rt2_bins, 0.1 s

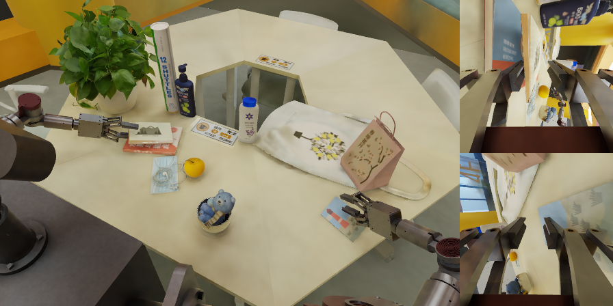R 590 -390 52, 52 63 -58, -35 -45 -82, 31. L 538 434 63, 59 -72 -36, 23 -27 93, 37. Camera -93 -320 897, 61 32 -73, 46 -89 0

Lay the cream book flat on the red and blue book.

0 129 129 123 128 128 128 156 122 136 127 131 131 129 137
